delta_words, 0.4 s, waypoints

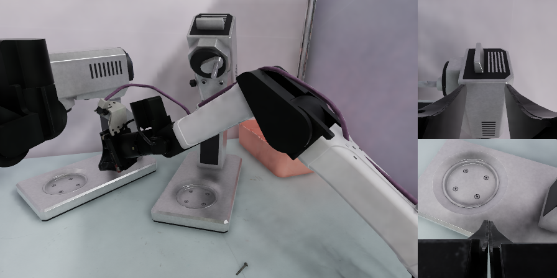R -257 317 582, -90 32 30, 32 0 95, 0. L -344 106 450, -83 0 55, -3 -100 -4, 43. Camera 399, 1 38 92, 100 -2 0

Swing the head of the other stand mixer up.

R right 4 down 43 near 2 tipnear 2 tipright 2 L left 30 down 10 away 47 tipnear 1 open 1
